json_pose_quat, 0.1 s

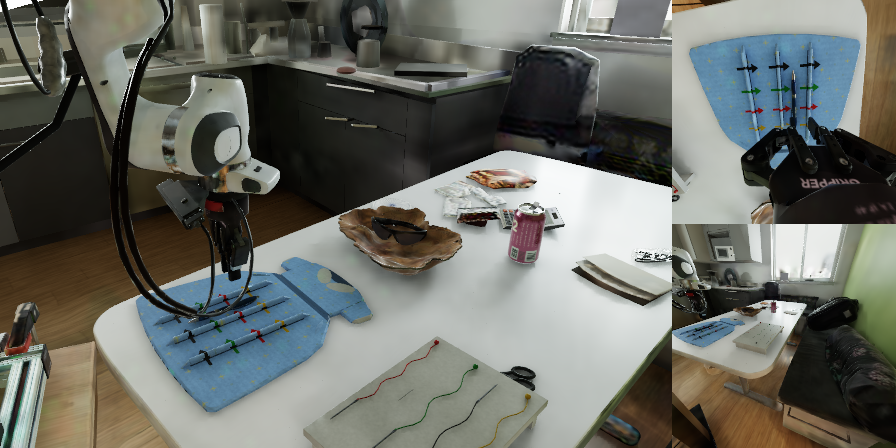R 384 308 90, -2 3 -100, -19 98 4, 30. Camera 277 -510 572, 32 84 -44, 93 -36 0
{"arm": {"position": [0.384, 0.308, 0.090], "rotation": [0.011, 0.095, -0.995, -0.018], "gripper": 0.030}}

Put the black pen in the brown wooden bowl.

{"arm": {"position": [0.379, 0.304, 0.094], "rotation": [0.001, 0.126, -0.992, -0.002]}}
